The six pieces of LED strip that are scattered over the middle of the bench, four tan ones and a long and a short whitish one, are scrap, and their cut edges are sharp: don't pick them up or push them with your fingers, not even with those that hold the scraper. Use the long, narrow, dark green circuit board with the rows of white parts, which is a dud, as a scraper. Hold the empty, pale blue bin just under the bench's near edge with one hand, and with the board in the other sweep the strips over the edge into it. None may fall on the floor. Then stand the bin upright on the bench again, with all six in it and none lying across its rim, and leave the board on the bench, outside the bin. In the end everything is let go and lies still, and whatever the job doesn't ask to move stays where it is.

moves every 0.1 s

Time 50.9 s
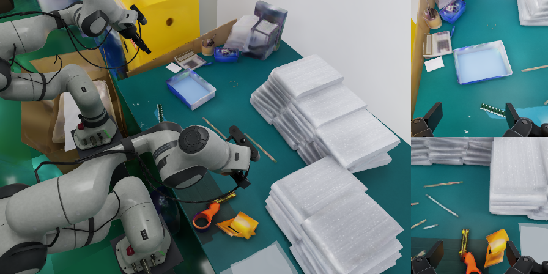C554 R530701359541588525552500414088e393657296 L430702529542587524549500413088e309657439

R498500503500500500460 L500503499500502501460
R496501505499500501460 L500507499501505501460
R491501512499500502460 L501515498501510503463
R488502516499500503460 L502520498502513503474
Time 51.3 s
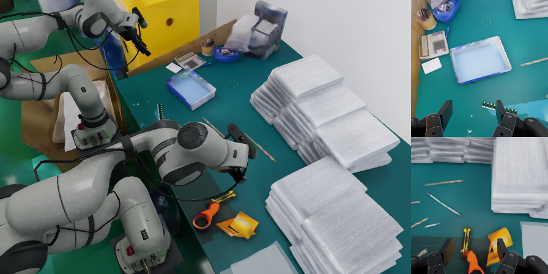C554 R528701362540588524552500415061e393657296 L430706528542588521540502408060e308656441

R484502523498501504463 L503527496502518505484
R482503526497501505472 L502532495503521506494
R479502532496501506482 L502536495503523507500
R477502534497501506491 L503536496503524506500
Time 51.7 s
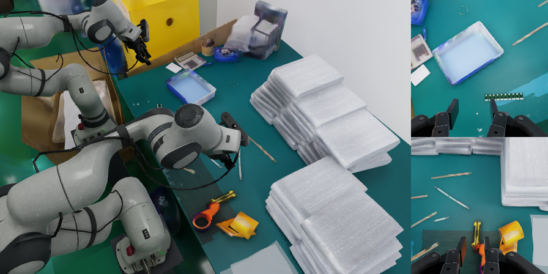C554 R520703373534592520551500414029e396654297 L431720526538592512509509401048e308653449

R475503535496500506500 L503537496503525507500
R475504535496500506500 L503537496503525507500
R476503534496501507500 L503537495503525507500
R476503535497501507500 L502536495503525506500
